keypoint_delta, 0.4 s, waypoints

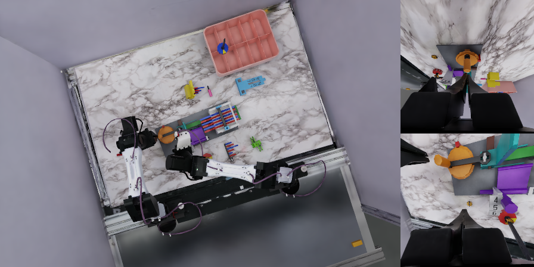R -98 1360 -26, -38 83 40, 92 29 28, 0. L -207 1348 51, 14 99 5, -37 0 93, 0. Camera 1462, 0 100 5, 100 0 0

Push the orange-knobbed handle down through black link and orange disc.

R500500500500500500500500500 L536503512457501488457502488
